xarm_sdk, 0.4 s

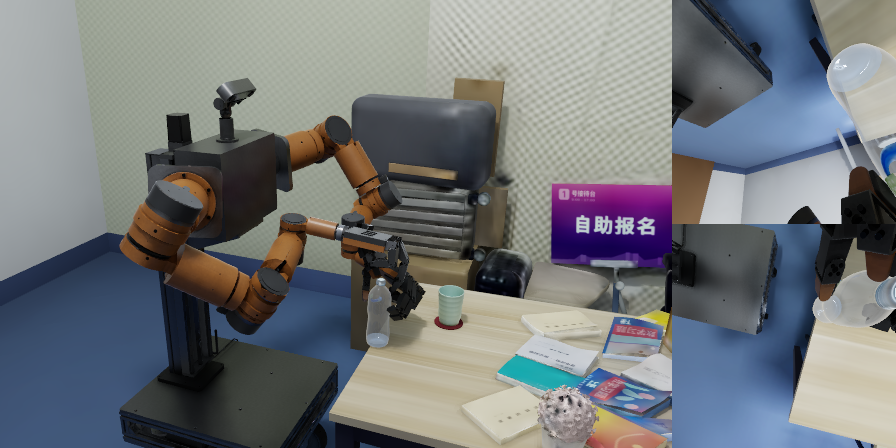R 573 -72 214, 0 0 -100, -87 49 0, 55, tips -96 -72 150, -105 -127 153, -83 -148 152, -37 -90 43, -19 -109 34. L 556 -70 125, -38 -80 -47, 87 -13 -48, 47, tips -92 64 157, -115 136 143, -88 151 141, -36 90 43, -18 109 35. Base. Head 0 49. Camera 1009 -1562 947, -34 87 -34, 93 37 0
right.set_servo_cartesian([572.7, -72.1, 214.0, 179.8, 0.2, -119.6])
right.set_gripper_position(313)
right.move_thumb(-95.6, -72.4, 150.3)
right.move_index(-105.4, -127.5, 153.5)
right.move_middle(-83.1, -148.2, 152.2)
right.move_ring(-37.3, -90.5, 42.9)
right.move_little(-19.3, -109.2, 34.1)
left.set_servo_cartesian([556.2, -69.8, 125.5, -134.1, 48.0, 118.8])
left.set_gripper_position(266)
left.move_thumb(-91.8, 63.7, 156.9)
left.move_index(-115.5, 136.4, 142.7)
left.move_middle(-88.0, 151.0, 141.2)
left.move_ring(-36.4, 90.2, 43.3)
left.move_little(-18.5, 109.2, 34.9)
base.move(0.0, 0.0, 0.0)
head.move(0.0, 48.7)

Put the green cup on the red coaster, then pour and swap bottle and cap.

right.set_servo_cartesian([572.8, -72.9, 202.4, 180.0, -0.2, -119.6])
right.set_gripper_position(165)
right.move_thumb(-95.7, -77.2, 145.7)
right.move_index(-91.7, -108.8, 147.4)
right.move_middle(-65.9, -122.9, 144.1)
right.move_ring(-37.8, -90.8, 42.1)
right.move_little(-19.4, -109.3, 33.9)
left.set_servo_cartesian([556.2, -69.8, 125.6, -134.1, 48.0, 118.8])
left.set_gripper_position(249)
left.move_thumb(-91.8, 63.3, 157.1)
left.move_index(-115.7, 136.6, 142.8)
left.move_middle(-88.2, 151.2, 141.1)
left.move_ring(-36.6, 90.4, 43.1)
left.move_little(-18.8, 109.5, 34.5)
base.move(-0.1, 0.1, 0.0)
head.move(0.0, 48.6)
